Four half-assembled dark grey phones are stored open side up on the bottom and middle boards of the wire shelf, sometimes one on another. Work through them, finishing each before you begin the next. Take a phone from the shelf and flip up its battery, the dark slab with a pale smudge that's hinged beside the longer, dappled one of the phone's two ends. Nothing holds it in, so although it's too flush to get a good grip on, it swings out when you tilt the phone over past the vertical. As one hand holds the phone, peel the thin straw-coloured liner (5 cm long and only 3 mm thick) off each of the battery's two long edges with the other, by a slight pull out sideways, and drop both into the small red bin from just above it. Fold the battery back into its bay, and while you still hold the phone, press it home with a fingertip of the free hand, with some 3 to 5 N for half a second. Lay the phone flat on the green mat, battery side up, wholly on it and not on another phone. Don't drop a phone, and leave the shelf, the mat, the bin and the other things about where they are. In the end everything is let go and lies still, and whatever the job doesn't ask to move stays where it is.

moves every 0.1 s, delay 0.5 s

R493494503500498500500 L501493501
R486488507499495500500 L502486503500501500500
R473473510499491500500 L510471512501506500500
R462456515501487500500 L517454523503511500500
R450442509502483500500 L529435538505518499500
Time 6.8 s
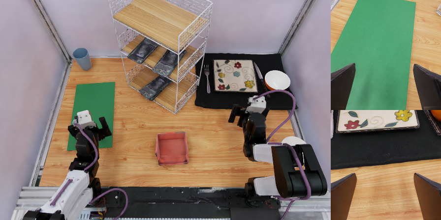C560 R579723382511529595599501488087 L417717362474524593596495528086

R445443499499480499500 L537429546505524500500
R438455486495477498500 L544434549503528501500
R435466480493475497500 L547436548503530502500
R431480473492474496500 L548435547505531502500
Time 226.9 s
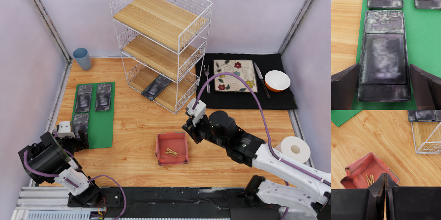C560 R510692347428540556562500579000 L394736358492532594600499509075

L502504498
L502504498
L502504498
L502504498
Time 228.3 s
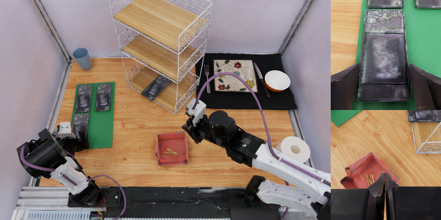C560 R510692347428540556562500579000 L394737358492532595600500509075

L501503499
L501503499
L501503499
L501503499
L501503499
L501505499
L501507499
L501506499
L501504499
L501504498
L501505498
L501505498
L502505499
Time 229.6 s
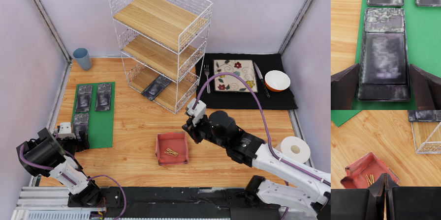C560 R510692347428540556562500579000 L394738358492532594600499509075

L502505499
L502504498
L501504498
L501505498
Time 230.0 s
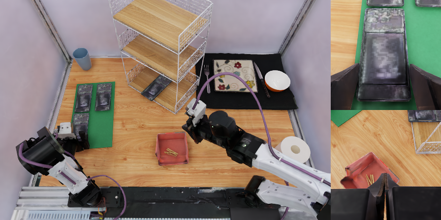C560 R510692347428540556562500579000 L394738358492531595600499509075

L502505498
L502504498
L502505498
L502504498499500499514
L502505498499500499512
L502504498499500499512
L500503498
L501503498
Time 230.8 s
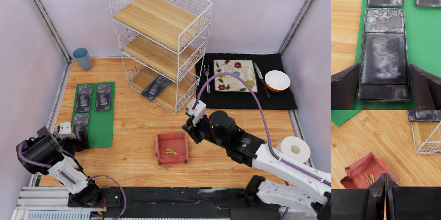C560 R510692347428540556562500579000 L394738358492531595600499509075

L501503498
L501503498
L500500498
L500497498
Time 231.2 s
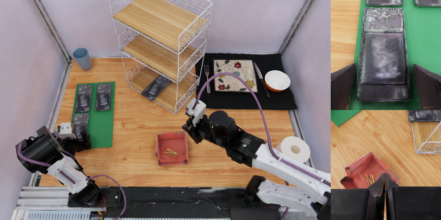C560 R510692347428540556562500579000 L394738358493531595600500508086

L501489498
L501482499
L505469507500503500500
L507457518503507501500
L519457541506515501500
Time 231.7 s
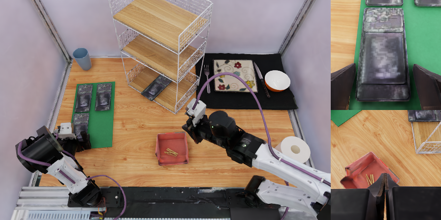C560 R510692347428540556562500579000 L394738358492531595600500508086

L531459560508522501500
L545469569509525500500
L550471570511525501500
L553464569516523502500
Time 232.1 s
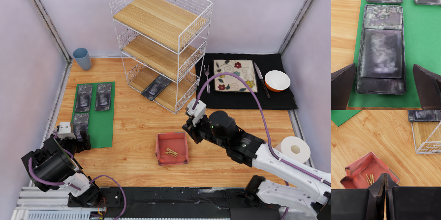C560 R510692347428540556562500579000 L395736357492535593600498510086

L555454571522522503500
L560454568524521502500
L566456563524521500500
L571458556524521499500
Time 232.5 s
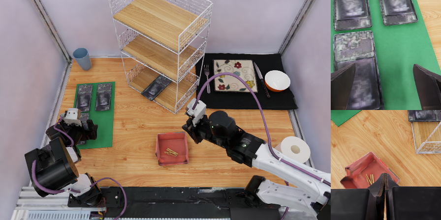C560 R510692347428540556562500579000 L407733370514538591599492488086

L574459551524520498500
L570459543524518497500
L567461537523516496500
L556461534522512495500
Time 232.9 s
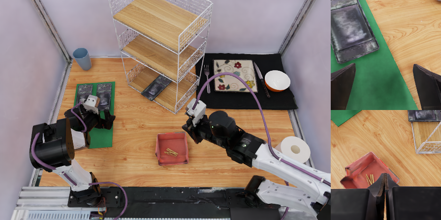C560 R510692347428540556562500579000 L426734385537536586593490464086

L548462533521510495500
L537461533520507495500
L530461533519505495500
L522460530518503495500
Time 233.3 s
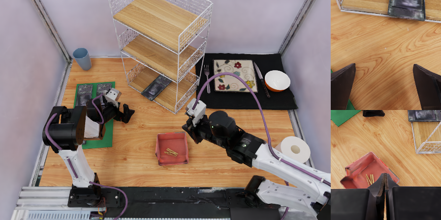C560 R510692347428540556562500579000 L449736395555532577583491445086

L517461527518502496500
L512460523517502496500
L510460521517502496500
L509460519517502496500
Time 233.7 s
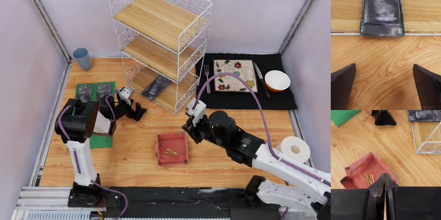C560 R510692347428540556562500579000 L462738399563529572577491437086

L508460519517502496500
L508460519517502496500
L508460518516502496500
L508462516515502496500
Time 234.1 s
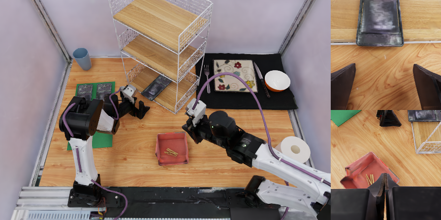C560 R510692347428540556562500579000 L465738402563527572577491436086

L507469511513502497500
L505477506510502498500
L503483503507501498500
L502488502505501499500
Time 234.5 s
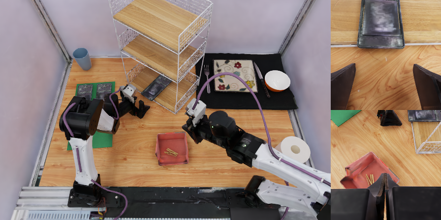C560 R510692347428540556562500579000 L465737403563526573577493436086

L501492501
L500495500
L500497500
L500498500
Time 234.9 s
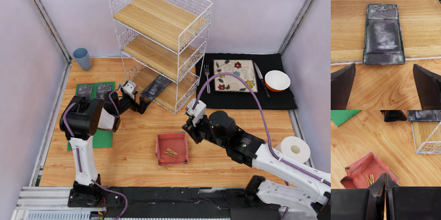C560 R510692347428540556562500579000 L466731406564518574576497435086

L500498500
hold
hold
hold
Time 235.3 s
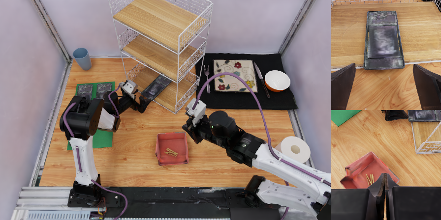C560 R510692347428540556562500579000 L467729407565515574575499434086

hold
L499502500
L499503500
L499503500
L504505506498499500500
L510507512498498500500
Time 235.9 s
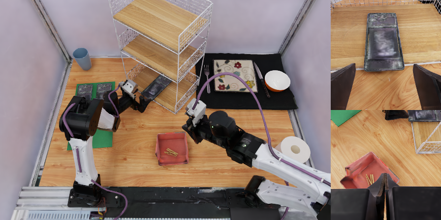C560 R510692347428540556562500579000 L467728407565514575575499434086

L515509518499497500500
L515515518498496500500
L511526516495495501500
L506530513493494501500
L502526510493495501500
L500525508494495501500
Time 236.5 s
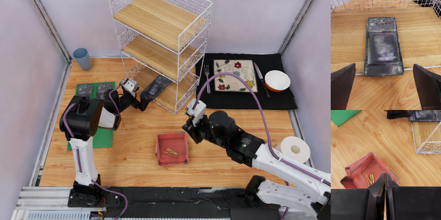C560 R510692347428540556562500579000 L469725409566512574575501434086

L499526506495496500500
L499530505495497500500
L500531504495497500500
L500526504496497500500
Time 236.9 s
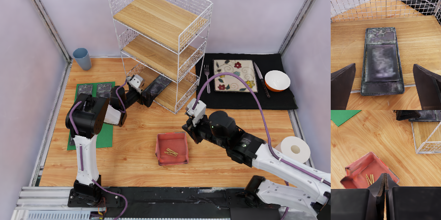C560 R510692347428540556562500579000 L474726414565511575576502435086

L500520504498498500500
L499515503
L498514502
L498514501
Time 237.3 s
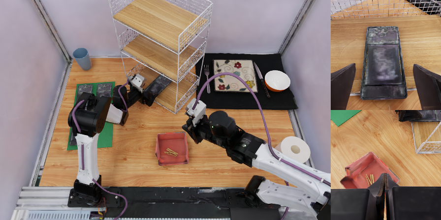C560 R510692347428540556562500579000 L475729416564513576577500436086

L498514501
L498514502
L498513501
L498507501
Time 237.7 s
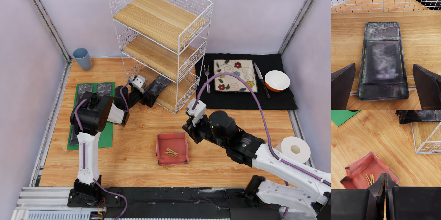C560 R510692347428540556562500579000 L475731416563514576577500436086

L499499502
L499497501
hold
hold
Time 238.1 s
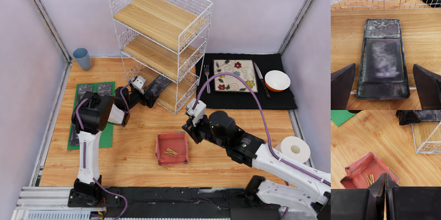C560 R510692347428540556562500579000 L475734416563515576577499436086

hold
hold
R500500500500501500523 L500500500500500500460
R500500500500500500523 L500500500500500500460
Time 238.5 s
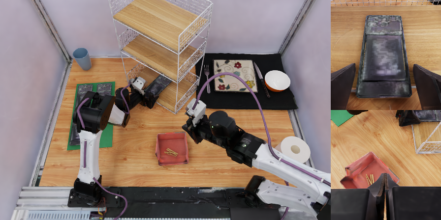C560 R510692347428540556562500579000 L475735417562515577578499437086

R500500500500500500520 L500500500500500500460
L500500500500500500460
L500500500500500500460
L500500500500500500460
hold
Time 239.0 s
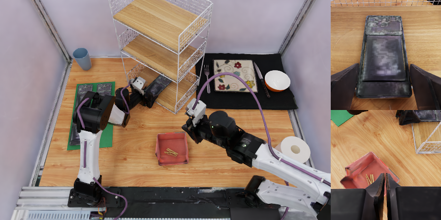C560 R510692347428540556562500579012 L475735417562515577578499437075

L500494500
L500489500
L499479496
L498469491
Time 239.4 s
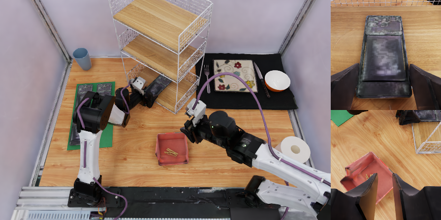C560 R510692347428540556562500579023 L475735417562515577578499437075

L494465472
L491464454
L488465435
L488466427503500499490
L489463423505501498490
L489458424508501498490
L488458428513502502490
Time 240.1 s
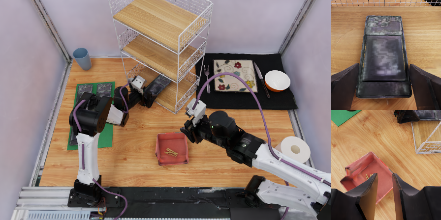C560 R510692347428540556562500579023 L474731413561518577578498438075

L486463431516503507490
L488472454529507522490
L488483475539509537490
L490490493548510549490
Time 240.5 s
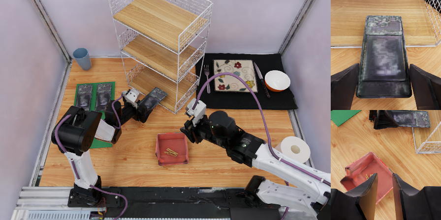C560 R510692347428540556562500579023 L470726389561522576578496438075

L490493497552510555490
L493483495557511556490
L497473494562512556490
R494497505501501500500 L502465490565513556490
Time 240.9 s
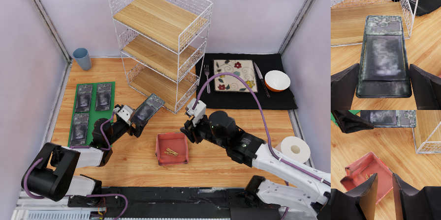C560 R510692347428540556562500579023 L467712370564511576575514436075

R489495509501502501500 L506461487567513555490
R478488518503504502500 L508461484563512550490
R469477526505506504500 L509462483560511545490
R459463535509507507500 L509468483549509535490
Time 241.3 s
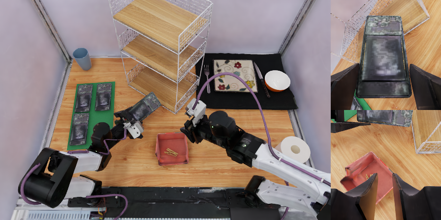C560 R510692347428540556562500579023 L464711369565512575548570447075

R454456540510509509500 L508473483541508528490
R458462539510509509500 L507480486528506518490
R464469535508508508500 L505484488520505510490
R474478527506507507500 L504488490513503505490
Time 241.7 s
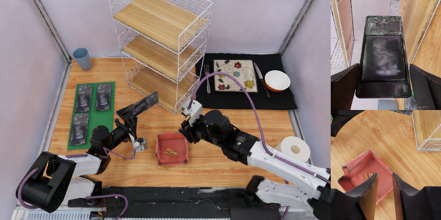C560 R507696348430544556562500579023 L464705368569509572498599489075

R480482521505505507500 L503491491509503503490
R486483515504504506500 L502493492507503502490
R489482511504503506500 L501494493506502501490
R492480509504503506500 L501494493505502500490
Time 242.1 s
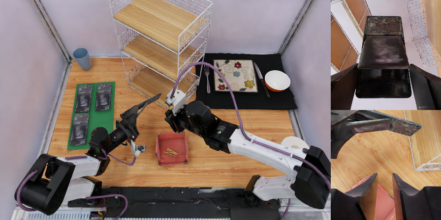C560 R494691358432539561565496576023 L466700366571506570472594520075

R493479507504503506500 L501493495504501499490
R494480506503503506500 L501494498503501499490
R495482506503503505500 L501495499
R495482505503502505500
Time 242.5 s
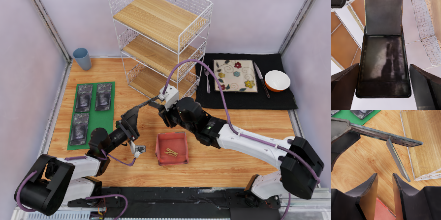C560 R489692363433538564568495574023 L466699365572505569469592526075

R495483505503502505500
R495484504502502504500 L500502501
R497489503501501503500 L500502501
R498495501 L500502501
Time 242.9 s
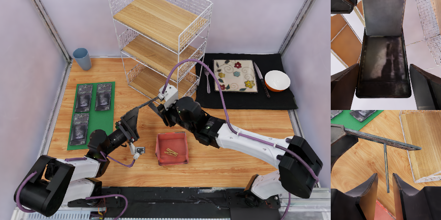C560 R489691364433536565568496573023 L467697364573502568469590530075

L500502501
R500504499 L500502501
R501503499 L500502501
R501503499 L500502501
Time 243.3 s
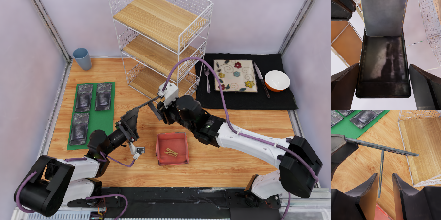C560 R487687365433533566569496572023 L467696363573501568470590531075

R501503499 L500502501
R501503499 L500502501
R501503499 L500502501
R501503499 L500502501
R501503499 L500502501
R501502499
R499504498499502500500 L500502500
R497506498499504501500
R495508498498506501500
R495509500498508502500
R498506502498507502500
R500502504499506502500
R501498504500504502500
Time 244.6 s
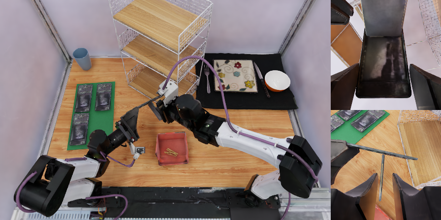C560 R487686365433532567570497572023 L467696363573501568470590531075

R501497503501503502500
R500497503
R500497503
R500498502
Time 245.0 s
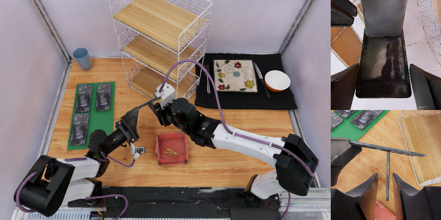C560 R485689364435534568572499569023 L467697363573502568469590530075

R500498501
hold
hold
hold
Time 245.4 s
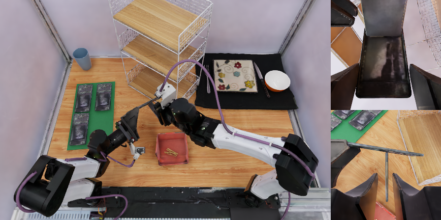C560 R486689365436533570574500567023 L467697363573502568470590530075

hold
R500502499
R500504500501499498484
R500505501501499497484
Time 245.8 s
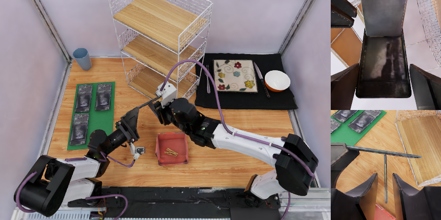C560 R486688365437532571575500566023 L467697363573502568470590530075

R499507502502499497489
R499509502502499496500
R498510503503498496500
R499511503503498496500
R500511502503498496500
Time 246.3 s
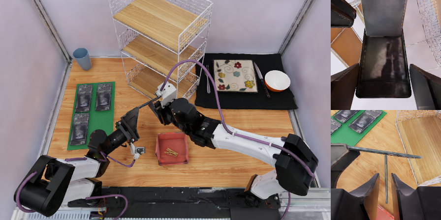C560 R485688365437531571575500566011 L467697363573502568470590530075

R500510502502498496500
R501507501502499496500
R501507501501499496500
R501506501501499497500
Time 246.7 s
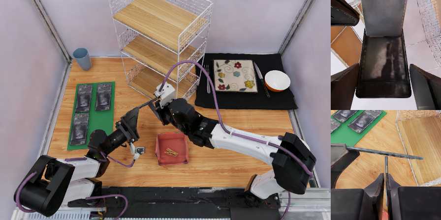C560 R484689366437531571575499567004 L467697363573502568470590530075

R501506500501499497500
R502506500501499497500
R502506500501499497500
R502506500501499497500
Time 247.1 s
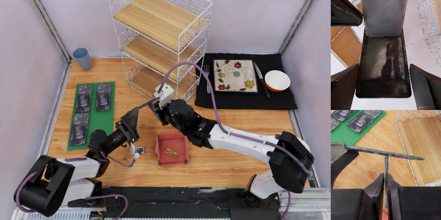C560 R484691366437531571574498567004 L467697364573502568469590530075

R502506500500499497500
R501504500
R501503500
R501503500
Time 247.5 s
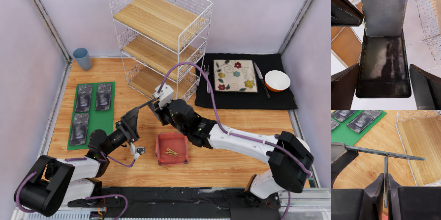C560 R484691366437531571574497567004 L467697364573502568469590530075

R501503499
R501503499
R501503500
R501503499
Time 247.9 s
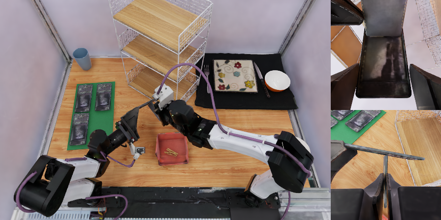C560 R484691366437531571574495568004 L467697364573503568469590529075

R501503499
R500503499
R500502499
R500502499
R500502499499500499496
R501502500
L500498501
L500497501
L500497501
L500497501
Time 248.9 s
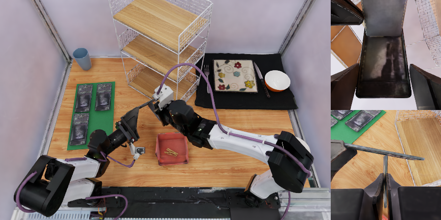C560 R484692366437531571573495568003 L467697364573503568469591529075

L500497501
L500497501
L500496501
L500496501
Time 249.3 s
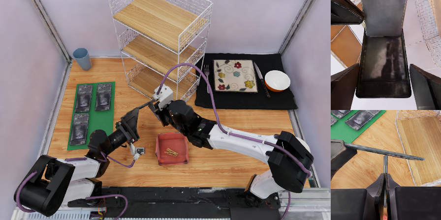C560 R484692366437532571573495568002 L467698363573503568469591529075

L499496501
L499496501
L500496501
L500496501
L500496501
L500496501
L500496501
L500496501
R501494498 L500496501
R502489496 L500497501
R505483494 L500497501
R507477492 L500498501
R508475491
R508473490
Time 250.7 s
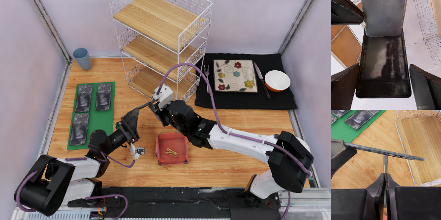C560 R484692366437532571573494568001 L467698363573503568469591529075

R507476492502500503499 L499504502
R505479493502500503499 L498507503497498501490
R503481494502500503499 L497509502496498502490
R502481495503500504499 L497509503496498502490
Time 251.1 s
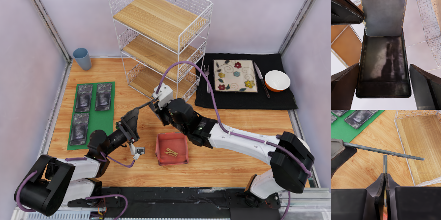C560 R485691366438534570573494568002 L467697363574501567470590531075

R502481495503500504499 L497509503496498502490
R502480496503500505499 L497508503497498502490
R501481497503500505499 L497508502497498501490
R499483498503501505499 L497509501497499501490
